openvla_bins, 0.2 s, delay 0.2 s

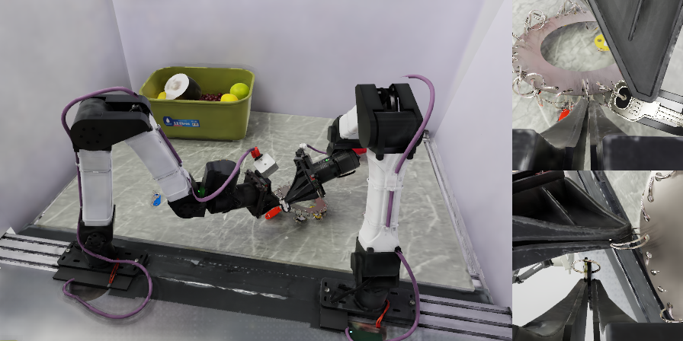R 81 68 882, -90 43 11, 40 69 60, 4. L 54 76 907, 85 -12 52, 49 54 -68, 3. Camera 705, 0 -78 -62

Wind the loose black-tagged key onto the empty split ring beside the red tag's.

128 129 128 128 129 129 0 128 128 128 128 128 128 0
